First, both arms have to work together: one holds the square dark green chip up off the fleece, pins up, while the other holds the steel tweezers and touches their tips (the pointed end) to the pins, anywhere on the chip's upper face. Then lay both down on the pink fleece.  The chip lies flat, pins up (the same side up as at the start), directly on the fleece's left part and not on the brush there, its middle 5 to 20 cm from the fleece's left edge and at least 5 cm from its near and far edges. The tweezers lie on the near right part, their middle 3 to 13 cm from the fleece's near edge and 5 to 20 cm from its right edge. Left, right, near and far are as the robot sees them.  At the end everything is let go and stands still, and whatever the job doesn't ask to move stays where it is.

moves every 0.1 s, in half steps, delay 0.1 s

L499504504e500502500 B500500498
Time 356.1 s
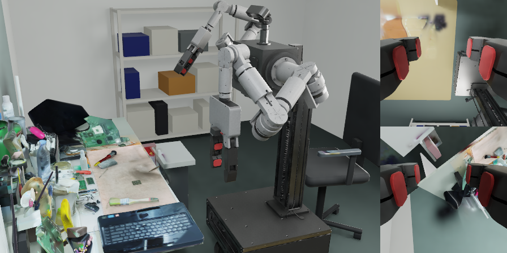C519 R488619828445582485480469407106e611549868 L535667596500600501469499595106e575604570 E500550

L488510517504502501500e499508502
L477520537509506503500e498518506
L469530557515508505500e497528509
L461538573517512506500e498536514
L453544590520514509500e496542518
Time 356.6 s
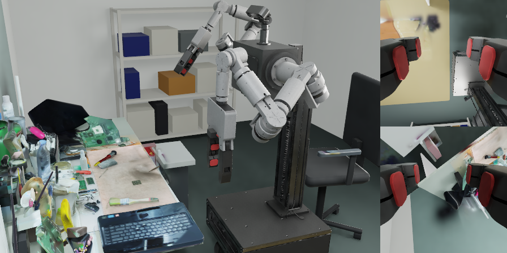C519 R488619829445582485480469407106e610549868 L530672604498600508475492596106e575608571 E500550

L444550606524516510500e499550521
L440554619528518511500e502556526
L436552630529518516500e505564531
L433550640532516519500e510570535
L430546648533516521500e515574539
